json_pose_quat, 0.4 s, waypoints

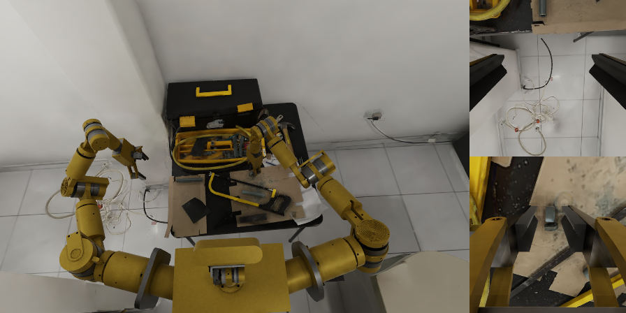R 489 -134 34, -1 -1 -100, -89 -45 1, 28. L 460 387 194, -1 -21 -98, -100 2 0, 90. Camera -102 -21 1358, 46 -1 -89, -6 -100 -1
{"right": {"position": [0.489, -0.134, 0.034], "rotation": [0.007, 0.852, -0.524, -0.001], "gripper": 0.028}, "left": {"position": [0.460, 0.387, 0.194], "rotation": [0.075, 0.695, -0.711, 0.073], "gripper": 0.090}}

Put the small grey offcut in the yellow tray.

{"right": {"position": [0.490, -0.133, 0.016], "rotation": [0.008, 0.853, -0.521, -0.001], "gripper": 0.030}, "left": {"position": [0.460, 0.385, 0.193], "rotation": [0.076, 0.694, -0.713, 0.073], "gripper": 0.091}}
